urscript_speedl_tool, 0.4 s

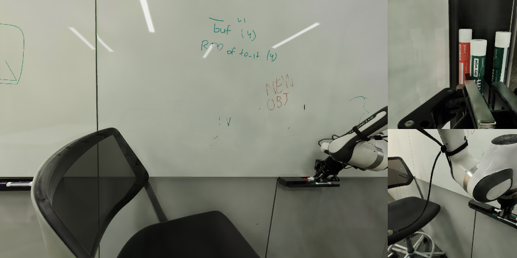R 694 327 790, -9 85 51, 13 52 -84, 18. Camera 369, 1 13 99, 100 -7 0

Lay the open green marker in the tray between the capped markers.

speedl(in_tool([0.000, -0.009, -0.002, 0.01, -0.01, 0.00]), a=5)
rq_move(174)
